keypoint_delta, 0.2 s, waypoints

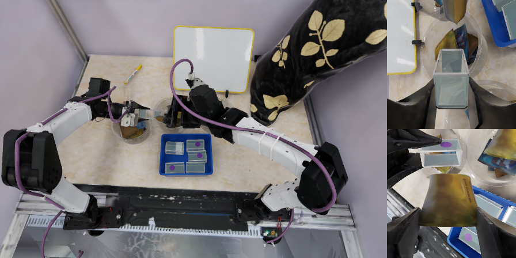R -68 653 401, -65 54 54, 75 58 32, 68. L -182 715 465, 90 41 12, -16 59 -79, 34. Camera 864, 0 87 49, 100 0 0

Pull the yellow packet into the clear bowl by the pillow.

R532515517530526530542494522 L523480485485519505483541495
